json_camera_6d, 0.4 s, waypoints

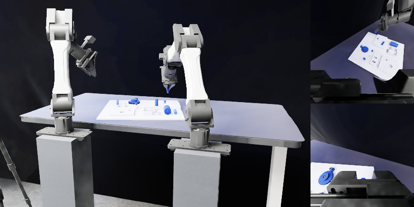R 67 -80 1483, -6 31 95, 100 -3 7, 9. L -317 -145 1403, 67 55 50, 49 18 -85, 73. Camera 343, 0 -98 -22
{"right": {"position": [0.067, -0.080, 1.483], "rotation": [-0.055, -0.950, 0.306, 0.997, -0.035, 0.069], "gripper": 0.009}, "left": {"position": [-0.317, -0.145, 1.403], "rotation": [0.562, -0.814, 0.151, 0.489, 0.179, -0.854], "gripper": 0.073}}

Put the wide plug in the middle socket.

{"right": {"position": [-0.078, -0.069, 1.412], "rotation": [-0.113, -0.908, 0.404, 0.992, -0.124, 0.000], "gripper": 0.000}, "left": {"position": [-0.317, -0.145, 1.403], "rotation": [0.561, -0.814, 0.150, 0.489, 0.179, -0.854], "gripper": 0.074}}
